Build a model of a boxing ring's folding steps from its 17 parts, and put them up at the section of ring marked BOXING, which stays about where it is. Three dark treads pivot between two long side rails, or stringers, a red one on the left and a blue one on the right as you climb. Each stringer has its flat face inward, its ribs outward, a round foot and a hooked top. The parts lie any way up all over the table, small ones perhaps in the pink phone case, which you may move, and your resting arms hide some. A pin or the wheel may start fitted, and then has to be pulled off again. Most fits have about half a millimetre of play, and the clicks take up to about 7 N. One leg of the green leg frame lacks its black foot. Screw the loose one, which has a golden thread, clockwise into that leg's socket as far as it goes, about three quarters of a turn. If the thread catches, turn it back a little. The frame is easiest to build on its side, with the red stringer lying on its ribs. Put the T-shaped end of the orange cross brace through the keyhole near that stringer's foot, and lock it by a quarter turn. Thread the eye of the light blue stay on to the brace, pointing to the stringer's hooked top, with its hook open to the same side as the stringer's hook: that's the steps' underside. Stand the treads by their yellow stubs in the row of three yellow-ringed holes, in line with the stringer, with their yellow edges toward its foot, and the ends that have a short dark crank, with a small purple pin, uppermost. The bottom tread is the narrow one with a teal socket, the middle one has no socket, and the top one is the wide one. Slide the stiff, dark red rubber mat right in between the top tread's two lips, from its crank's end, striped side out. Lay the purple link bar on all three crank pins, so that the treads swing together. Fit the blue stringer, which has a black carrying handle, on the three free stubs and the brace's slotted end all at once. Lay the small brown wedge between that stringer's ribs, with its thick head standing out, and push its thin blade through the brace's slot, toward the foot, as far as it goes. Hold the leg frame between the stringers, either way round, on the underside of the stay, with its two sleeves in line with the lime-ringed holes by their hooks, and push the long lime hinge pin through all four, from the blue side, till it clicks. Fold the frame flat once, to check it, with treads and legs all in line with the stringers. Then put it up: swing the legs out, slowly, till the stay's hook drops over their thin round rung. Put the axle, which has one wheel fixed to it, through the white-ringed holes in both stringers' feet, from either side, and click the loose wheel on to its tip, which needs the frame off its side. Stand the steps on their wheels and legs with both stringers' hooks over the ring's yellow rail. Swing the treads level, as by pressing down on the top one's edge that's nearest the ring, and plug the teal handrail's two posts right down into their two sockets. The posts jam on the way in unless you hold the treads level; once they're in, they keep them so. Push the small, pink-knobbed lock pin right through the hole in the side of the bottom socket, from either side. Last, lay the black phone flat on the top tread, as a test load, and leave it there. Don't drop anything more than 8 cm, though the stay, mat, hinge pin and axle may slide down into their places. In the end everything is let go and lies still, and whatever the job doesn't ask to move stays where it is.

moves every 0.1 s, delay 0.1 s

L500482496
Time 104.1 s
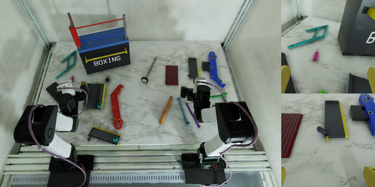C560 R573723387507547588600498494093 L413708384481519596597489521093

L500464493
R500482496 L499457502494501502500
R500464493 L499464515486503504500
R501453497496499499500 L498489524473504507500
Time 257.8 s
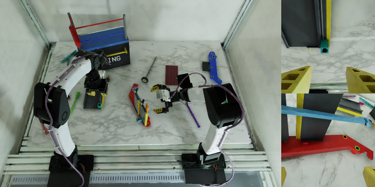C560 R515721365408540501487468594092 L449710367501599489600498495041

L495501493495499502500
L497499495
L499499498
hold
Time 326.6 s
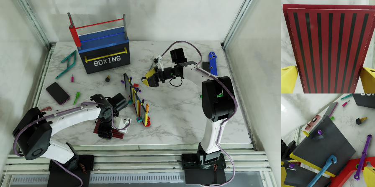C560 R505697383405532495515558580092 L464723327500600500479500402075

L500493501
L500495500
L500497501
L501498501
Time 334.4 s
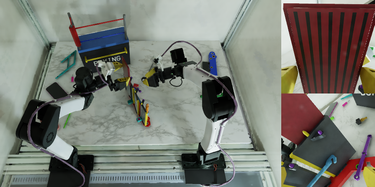C560 R505697383405532495515558580092 L485676379590499543543500410075

L500498502
L500499501
L500500501
L499502500
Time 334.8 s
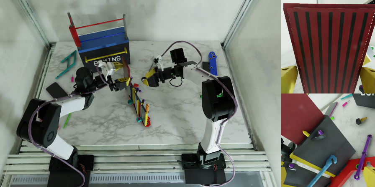C560 R505697383405532495515558580092 L485677380590499543543500410075

L499502500
hold
hold
hold
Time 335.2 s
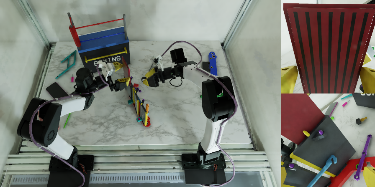C560 R505697383405532495515558580092 L485677380590499543543501410075

hold
L500503500
L500507500
L501510500499500501490
L501511500
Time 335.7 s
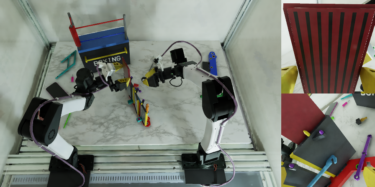C560 R505697383405532495515558580092 L485678380590498543543501410075

L501510500
L501510500
L500508500
L501506500
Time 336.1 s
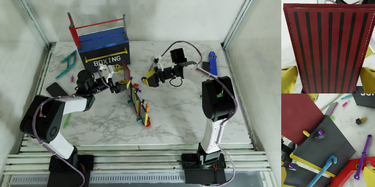C560 R505697383405532495515558580092 L485682380590500543543499410075

L501505500
L501506500
L501508500
L500508500
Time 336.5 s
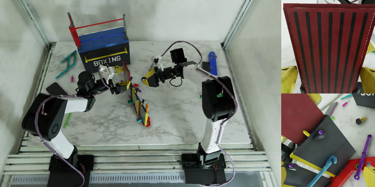C560 R505697383405532495515558580092 L485685380590500543543500410075

L500505500
hold
hold
hold
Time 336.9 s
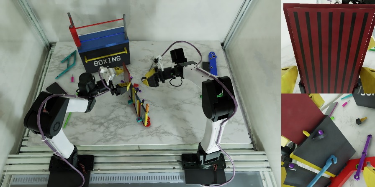C560 R505697383405532495515558580092 L485687380590500543543500410075

hold
hold
hold
L501500500500500500518
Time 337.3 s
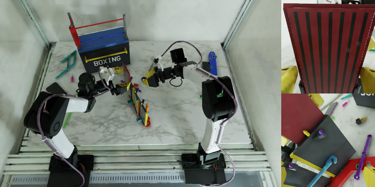C560 R505697383405532495515558580092 L485686380590499543543500410075

L501500500499500500518
L501500500499500500516
hold
hold
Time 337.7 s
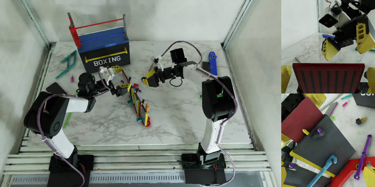C560 R505697383405532495515558580092 L485686380590499543543501410091

hold
hold
hold
hold
